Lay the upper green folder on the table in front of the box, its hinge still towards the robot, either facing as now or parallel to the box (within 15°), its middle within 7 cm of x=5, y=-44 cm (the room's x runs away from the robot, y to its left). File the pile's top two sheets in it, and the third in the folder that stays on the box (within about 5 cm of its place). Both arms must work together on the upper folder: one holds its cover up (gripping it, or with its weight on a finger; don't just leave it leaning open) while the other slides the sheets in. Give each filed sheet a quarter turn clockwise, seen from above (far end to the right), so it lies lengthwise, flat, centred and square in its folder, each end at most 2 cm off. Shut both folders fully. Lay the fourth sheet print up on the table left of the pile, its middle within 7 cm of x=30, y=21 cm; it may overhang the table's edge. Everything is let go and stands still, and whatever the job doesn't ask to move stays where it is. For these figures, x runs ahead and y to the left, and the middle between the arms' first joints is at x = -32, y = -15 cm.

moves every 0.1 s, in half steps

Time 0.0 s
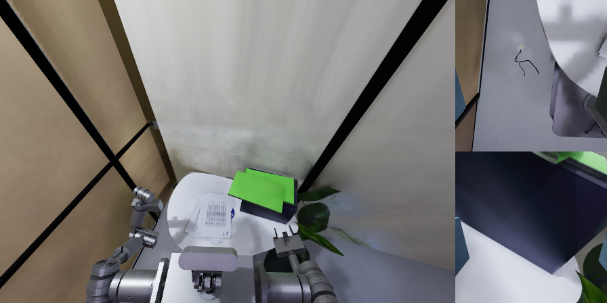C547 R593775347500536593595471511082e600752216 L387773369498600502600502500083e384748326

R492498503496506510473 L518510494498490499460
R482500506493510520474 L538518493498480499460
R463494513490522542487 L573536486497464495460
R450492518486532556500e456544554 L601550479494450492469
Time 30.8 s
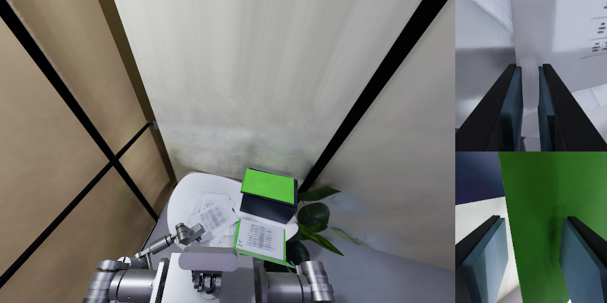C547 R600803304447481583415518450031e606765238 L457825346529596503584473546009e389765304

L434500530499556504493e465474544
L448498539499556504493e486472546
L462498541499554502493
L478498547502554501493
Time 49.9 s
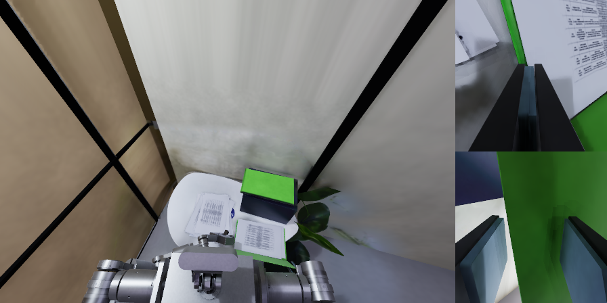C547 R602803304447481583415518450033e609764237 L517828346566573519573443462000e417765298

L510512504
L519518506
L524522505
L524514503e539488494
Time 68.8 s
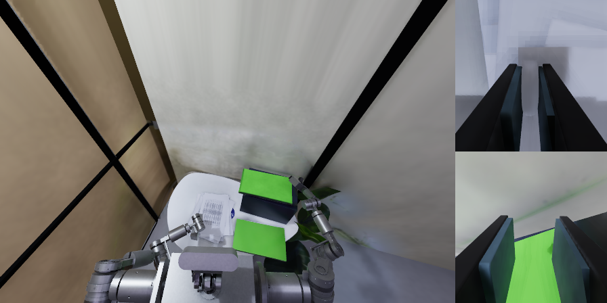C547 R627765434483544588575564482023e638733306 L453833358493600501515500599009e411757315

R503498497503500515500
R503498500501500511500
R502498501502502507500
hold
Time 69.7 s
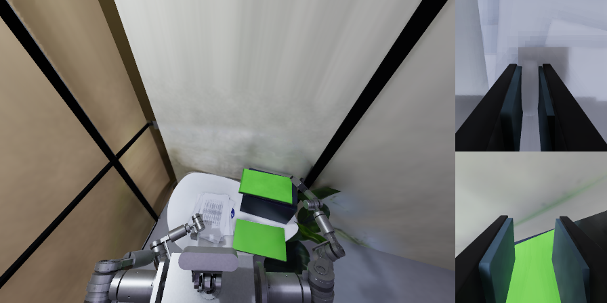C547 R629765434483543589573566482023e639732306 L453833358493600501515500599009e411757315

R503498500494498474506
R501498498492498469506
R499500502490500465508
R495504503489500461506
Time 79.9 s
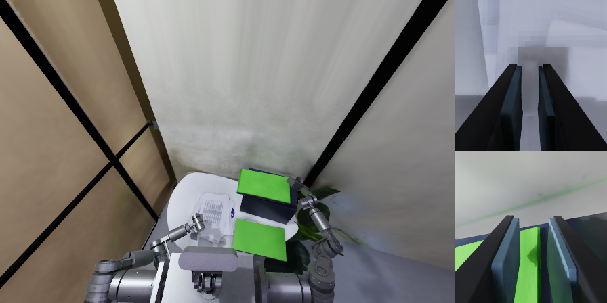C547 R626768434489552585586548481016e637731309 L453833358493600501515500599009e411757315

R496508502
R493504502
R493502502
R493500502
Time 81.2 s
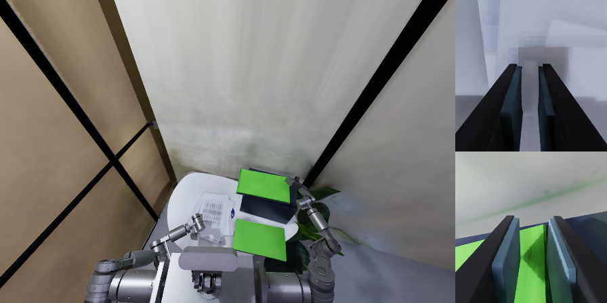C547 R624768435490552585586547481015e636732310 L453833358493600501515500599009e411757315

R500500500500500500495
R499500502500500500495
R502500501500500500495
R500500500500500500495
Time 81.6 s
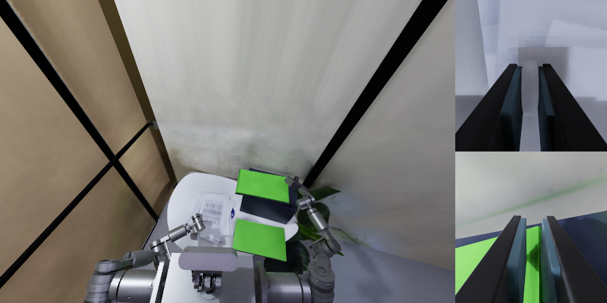C547 R623768435489552585586548482006e636732310 L453833358493600501515500599009e411757315

R500500500500500500495
R500500500500500500495
hold
hold
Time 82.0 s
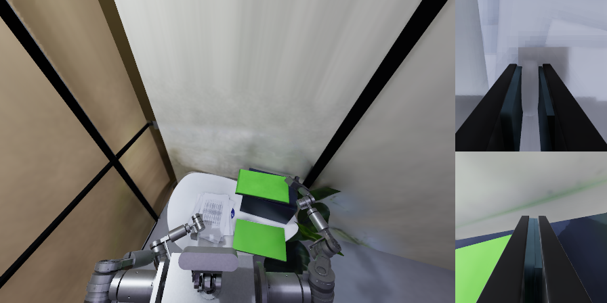C547 R623768435490551585586548482000e636732310 L453833358493600501515500599009e411757315

hold
R500502500500500500508
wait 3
R500494500500500500490
R500490500
R494484500496500486540
R490478502494500471540
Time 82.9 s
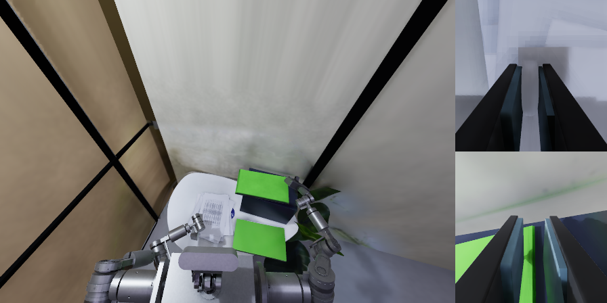C547 R624767435494555583589540480021e635731311 L453833358493600501515500599009e411757315

R465482501494498458538
R443490496492498451519
R439500494493498457500
R444508497495496464500
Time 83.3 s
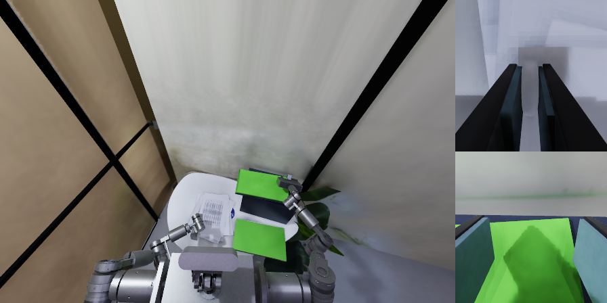C547 R614766434513559580598507479049e628732317 L453833358493600501515500599009e411757315

R467514498497498482500
R487514500e483516501
R497508500e490512496
R497504500
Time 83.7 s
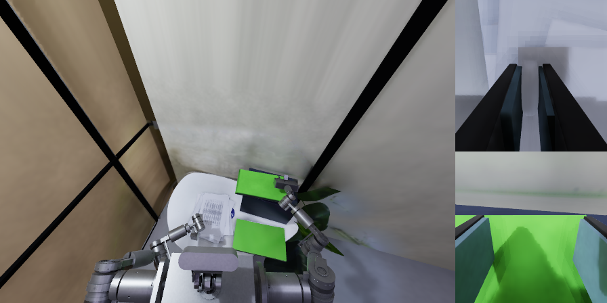C547 R611767434515558580598502480050e625734318 L453833358493600501515500599009e411757315

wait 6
R504500498
R510500495
R519500493500502500500
R525502493500504500500
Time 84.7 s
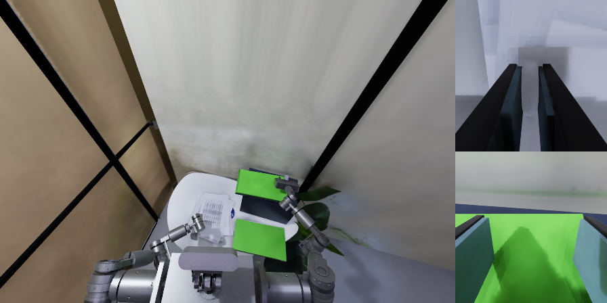C547 R612767433515557581598503480050e626734317 L453833358493600501515500599009e411757315

R521502494
R519502493500504500500
R523502491
R519502493
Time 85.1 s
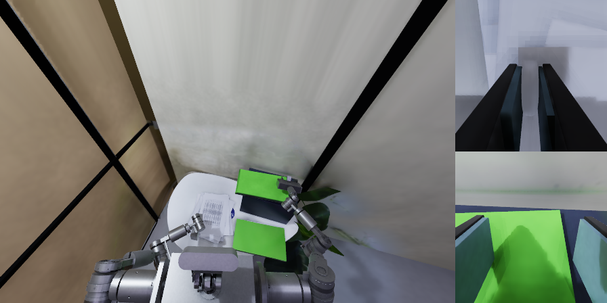C547 R616767432516557580597503478050e628734315 L453833358493600501515500599009e411757315

R520500496500504500500
R520502496
R519502493
R515502495
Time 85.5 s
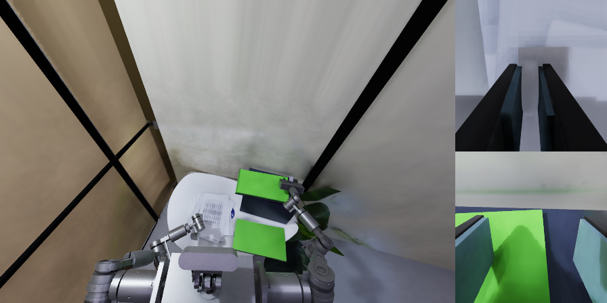C547 R620767431517557580597504476050e629734314 L453833358493600501515500599009e411757315

R514502496498502499500
R514502496
R515502495
R515502495500502500500
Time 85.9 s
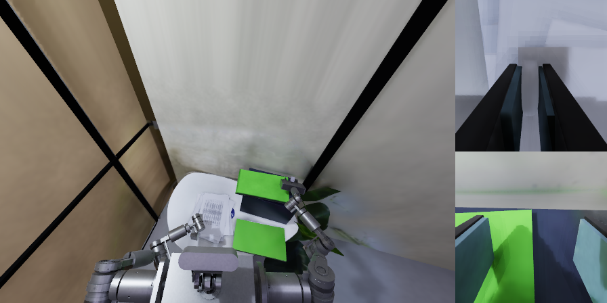C547 R622767430518557580597504475050e630734313 L453833358493600501515500599009e411757315

R511500496e498508496
R508502497
R505502497
R507502498498502499500
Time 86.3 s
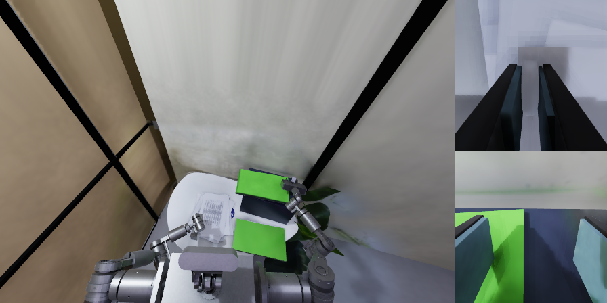C547 R624767430519557580597504474050e631735312 L453833358493600501515500599009e411757315

R508502497
R508500497
R508502497
R508502497
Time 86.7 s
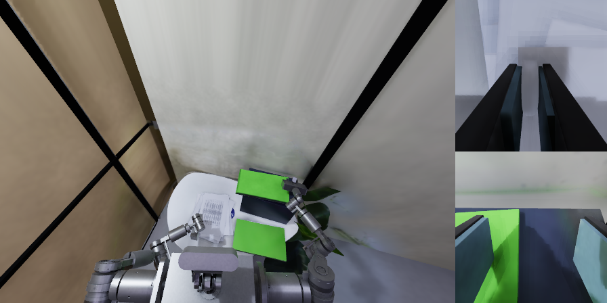C547 R625767429519558579596504474050e631735312 L453833358493600501515500599009e411757315

R508500497500502500500
R507500498
R507502498
R507500498
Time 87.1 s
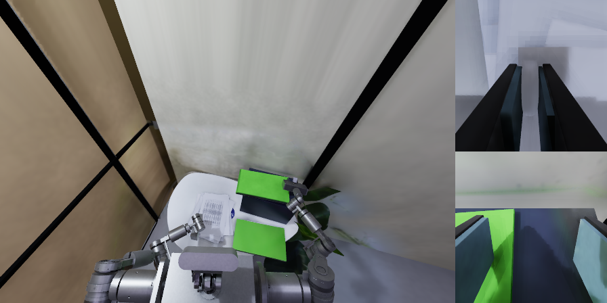C547 R627767429520558579596504473050e631735312 L453833358493600501515500599009e411757315

R507500498
R507502498
R507502498
R508502497
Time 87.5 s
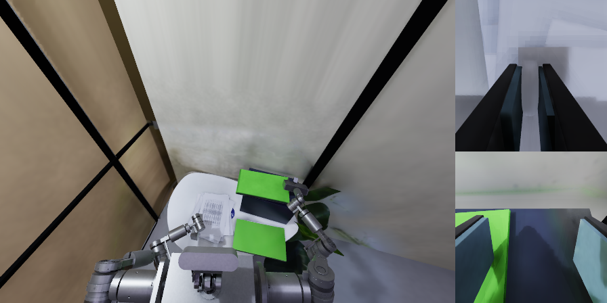C547 R628767429520558579596504473050e632735311 L453833358493600501515500599009e411757315

R507500498
R504500498
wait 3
R500500500
hold
R500498500
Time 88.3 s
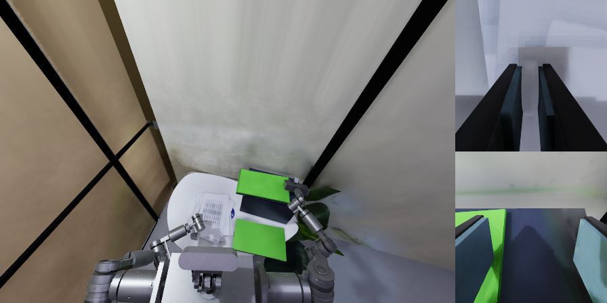C547 R628767429520558579596504472050e632735311 L453833358493600501515500599009e411757315

hold
hold
hold
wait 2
R497490500500500500460
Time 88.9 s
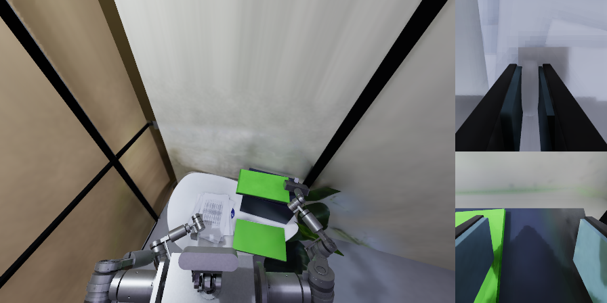C547 R628767428521558579596503472043e632734311 L453833358493600501515500599009e411757315

R494478500500500500460
R462462504501496498464
R432452508501492496483
R394470509501486493500
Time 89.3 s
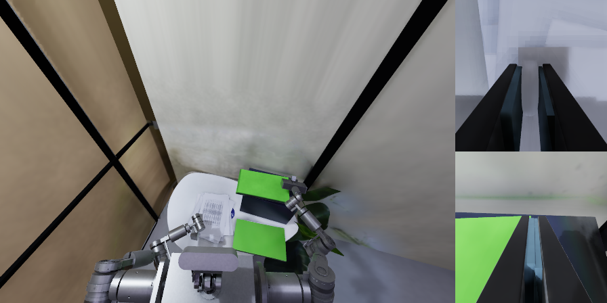C547 R620761429520558579597500476000e630733315 L453833358493600501515500599009e411757315

R370488509501482490500
R359498507499482492500
R362498507499482492500e427522532
R362498507501480490500e420522531
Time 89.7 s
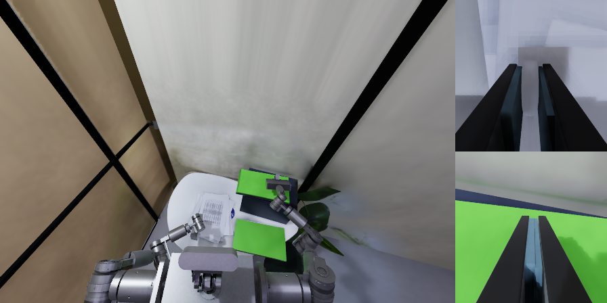C547 R591760430514557581599492489000e617736322 L453833358493600501515500599009e411757315

R359500507501480490500
R360500506501482490500
R362496507501482490500
R362496507498480490500
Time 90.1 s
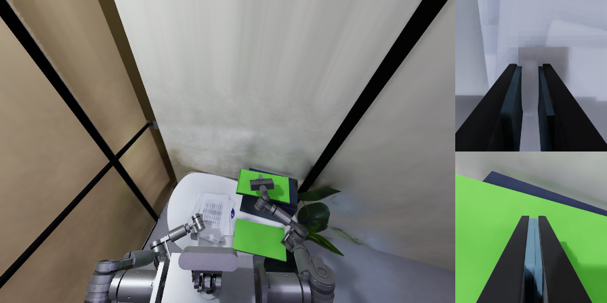C547 R562761431507557582599484503000e600736328 L453833358493600501515500599009e411757315

R362496507498480490500e402496521
R363496506501482490500e396498513
R360500503499482492500
R369506505499482492500
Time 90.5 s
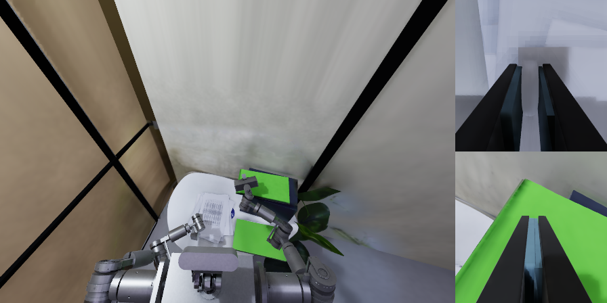C547 R534761432501557582596476516000e580734331 L453833358493600501515500599009e411757315

R378508506502484491500
R421524503501492496500
R461538503
R495534503
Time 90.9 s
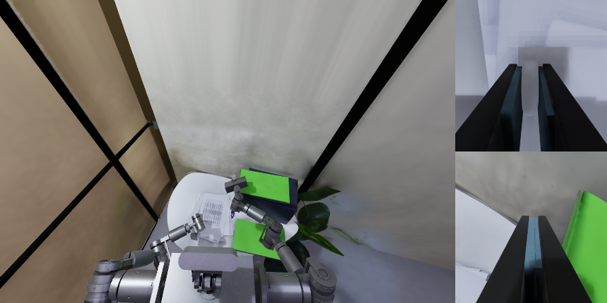C547 R520767434498557582594473521000e569731331 L453833358493600501515500599009e411757315

R513524500
R526510501
R533502502
R533500502
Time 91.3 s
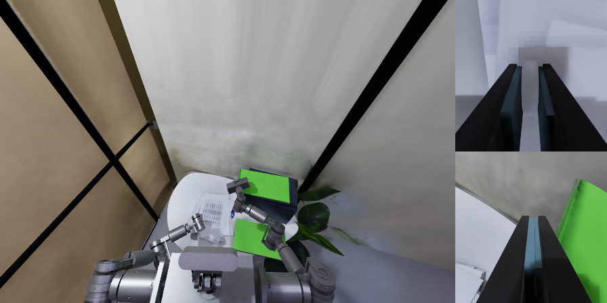C547 R525769434497557582594473522000e573733331 L453833358493600501515500599009e411757315

R534500500
R536502502
R536502502
R534500500
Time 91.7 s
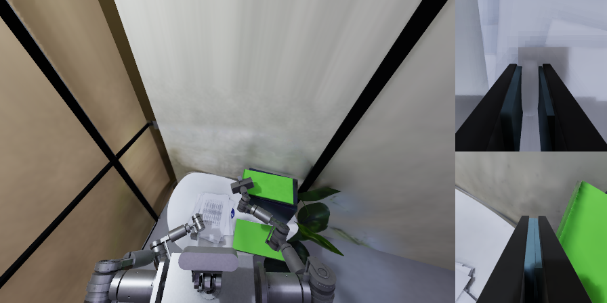C547 R532769434498557582594473522000e579735330 L453833358493600501515500599009e411757315

R536500502
R534500500
R534500500
R526500501
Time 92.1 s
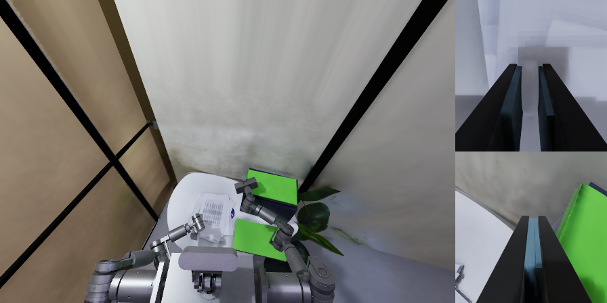C547 R538769434497557582594473522000e585736330 L453833358493600501515500599009e411757315

R518500500
R508500499
hold
hold
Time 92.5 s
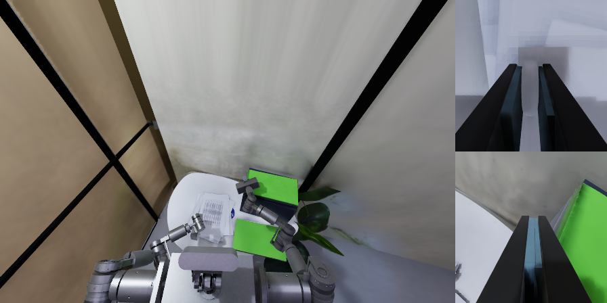C547 R540769434497557582594473522000e586737330 L453833358493600501515500599009e411757315

hold
R503500500
R506500502
R510500501
R516500500
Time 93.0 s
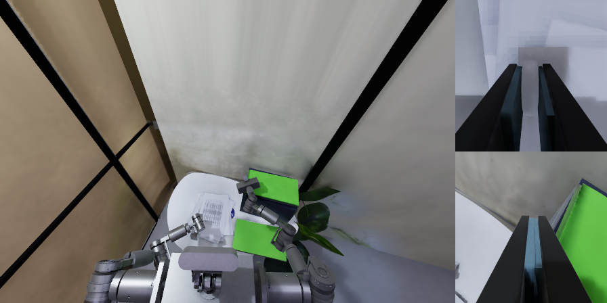C547 R541769434497556582594473522000e587737329 L453833358493600501515500599009e411757315

R513500500
R510500501
R504500501
hold
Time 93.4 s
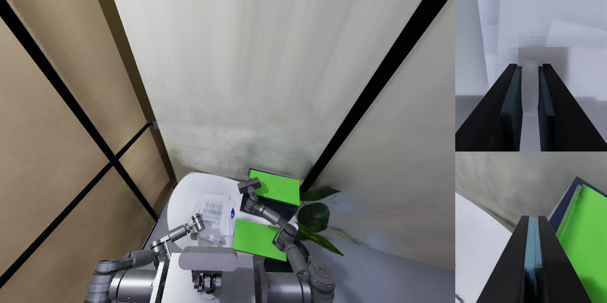C547 R543769434497556582594473522000e589737329 L453833358493600501515500599009e411757315

hold
hold
hold
R497488500500500500514
R496476502500500500513
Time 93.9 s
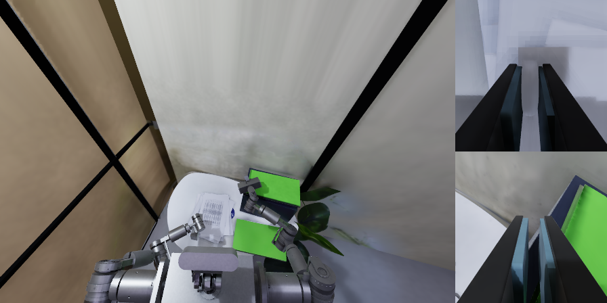C547 R543768434498557582594473521009e590737329 L453833358493600501515500599009e411757315

R518458500502502507507
R541446498503506515500
R589466498505514528500
R624490494508516539500e585546444
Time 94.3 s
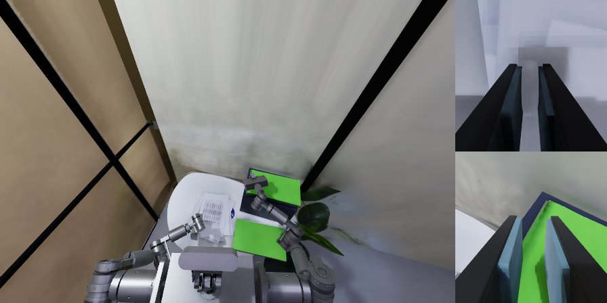C547 R555759434494553584598488515013e600738327 L453833358493600501515500599009e411757315

R644504490507518541500e587552430
R642504488506520542500
R640502489506520542500
R640502489507520541500
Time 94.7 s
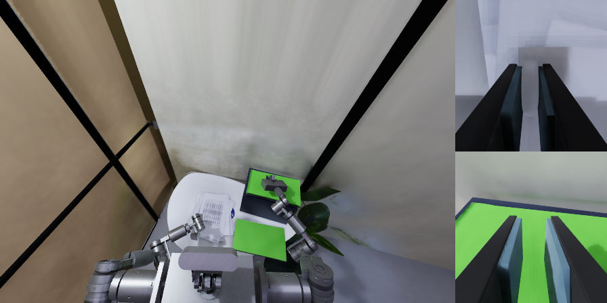C547 R585760432490546588598519501013e617746313 L453833358493600501515500599009e411757315

R641502490507520541500
R641502490507518541500
R642502488507518541500
R642502488507520541500
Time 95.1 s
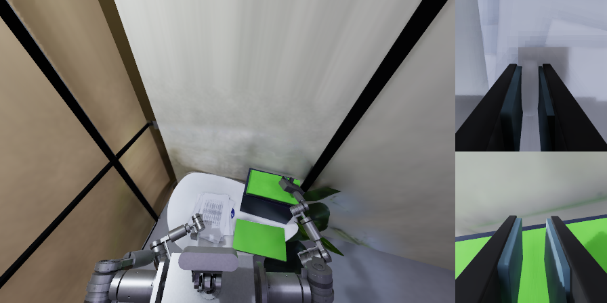C547 R614759430488537592586549491013e630745301 L453833358493600501515500599009e411757315

R641500490507520541500
R641500490507518541500
R628510489505516534500
R614518490505516528500e542458491
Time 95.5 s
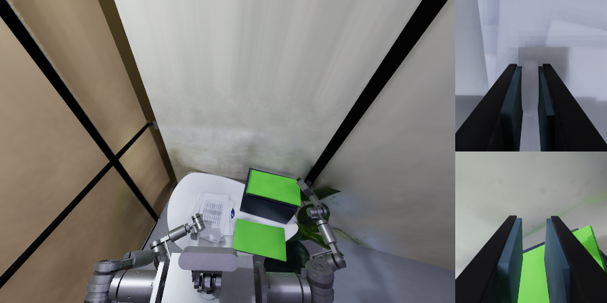C547 R641761428490530595567573485013e640739296 L453833358493600501515500599009e411757315

R566534494503510515500e518476500
R528544498
R496532502
R482512506
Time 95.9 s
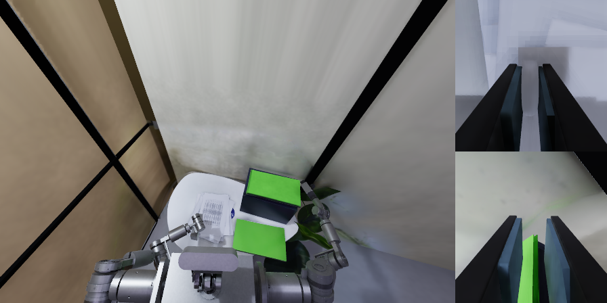C547 R647768428492529595564575483013e641737296 L453833358493600501515500599009e411757315

R482506503
R487502502
R496500502
hold
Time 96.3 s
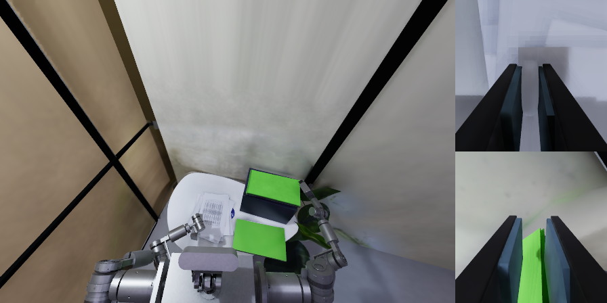C547 R645768428492529595563575483013e641738297 L453833358493600501515500599009e411757315

hold
hold
hold
R500502500
R499504502
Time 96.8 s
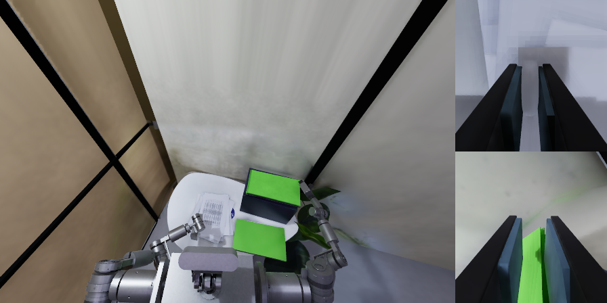C547 R644768428492529595563575483013e641738297 L453833358493600501515500599009e411757315

R497502500
R494500500
Re506490502
Re507488504
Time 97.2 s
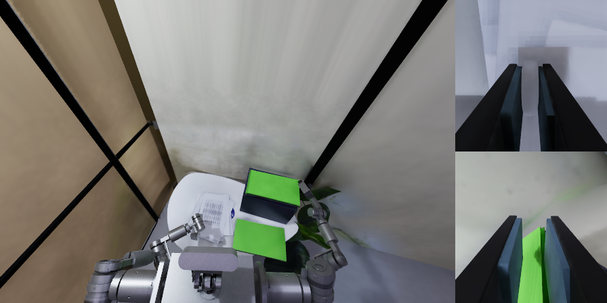C547 R643769428492528596563576483013e641737297 L453833358493600501515500599009e411757315

hold
hold
hold
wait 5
R500500500500500500493
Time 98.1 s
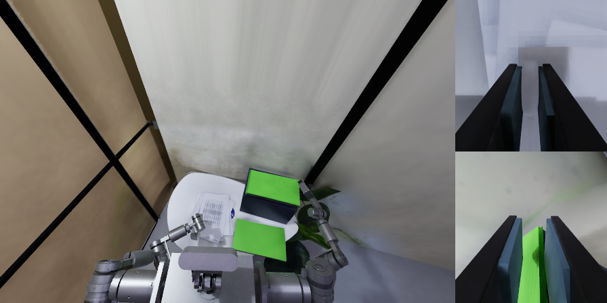C547 R643769428492528596564575483010e641737297 L453833358493600501515500599009e411757315

R500500500500500500493
hold
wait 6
R500496500503500500500
R500490500506500500500
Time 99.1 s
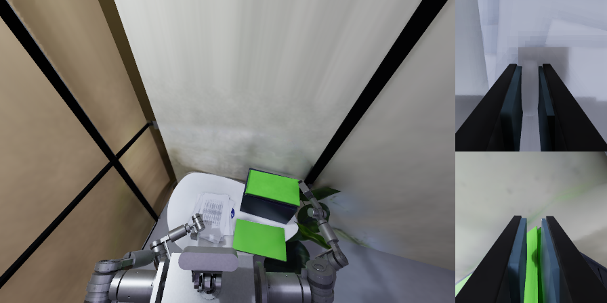C547 R643768428492527596563576484008e641737297 L453833358493600501515500599009e411757315

R500482497510500498500
R500474497514500496500e515484492
R500478497514500496500e518480494
R503480497511500496500
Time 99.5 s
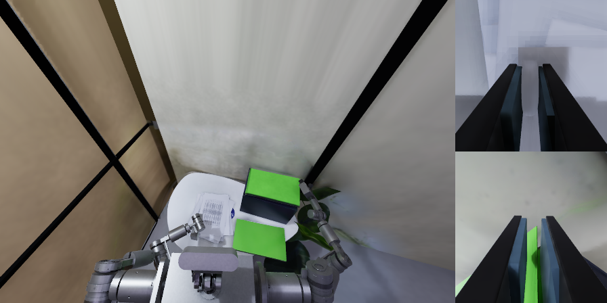C547 R643764428492518598565576491007e643734296 L453833358493600501515500599009e411757315

R500488497505498497500
hold
Re496508499
Re494510498
